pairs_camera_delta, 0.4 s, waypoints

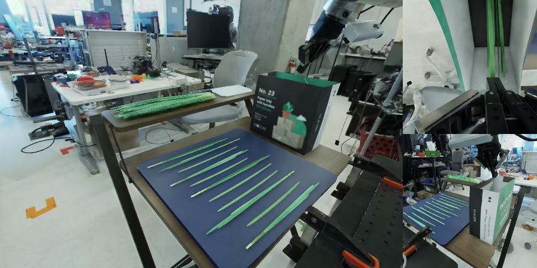R 328 -214 654, -16 61 78, -85 32 -42, 5. Camera 361, 4 -89 -46

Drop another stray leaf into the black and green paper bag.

position x=-1 y=+0 z=+1 rotation rx=+0.0 ry=+0.0 rz=+0.0 grip=-3
